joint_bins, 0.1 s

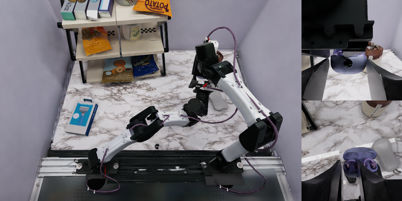R joints 24 89 90 -44 27 22, 399 -195 260, 78 -13 -61, -17 -99 -1, 30. L joints -68 145 110 71 -53 32, 375 -210 240, 93 -14 35, -14 -99 -3, 63. Camera -184 54 959, 50 -1 -86, -1 -100 1

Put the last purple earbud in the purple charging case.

128 129 133 123 128 128 69 128 128 128 128 128 128 54
